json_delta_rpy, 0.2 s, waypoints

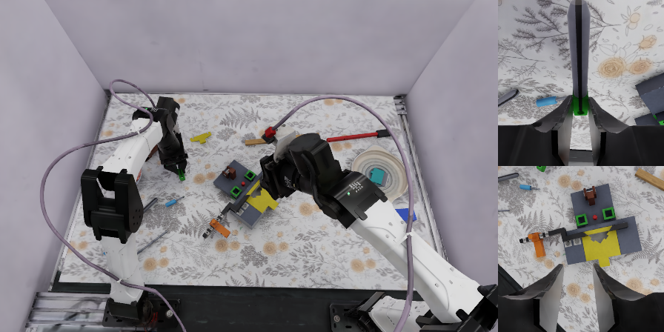R 294 -27 265, 51 59 -63, 66 -74 -15, 31. L 410 243 71, 8 -2 -100, 29 -96 4, 16. Camera -5 10 909, 46 2 -89, 2 -100 0

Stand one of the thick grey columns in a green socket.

{"left": {"position": {"x": 1.9, "y": -38.9, "z": 35.5}, "rotation": {"roll": -4.1, "pitch": -12.8, "yaw": -8.1}, "grip": 0.00}}
